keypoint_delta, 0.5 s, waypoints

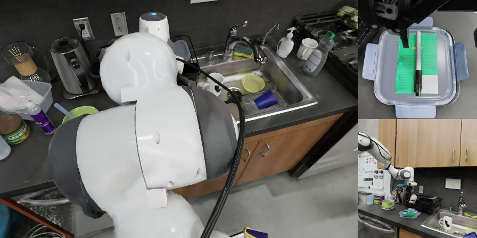R -73 658 595, -2 100 1, 62 2 -79, 82. Camera 927, 1 79 61, 100 -1 0

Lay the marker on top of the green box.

R501486485503502504509498492
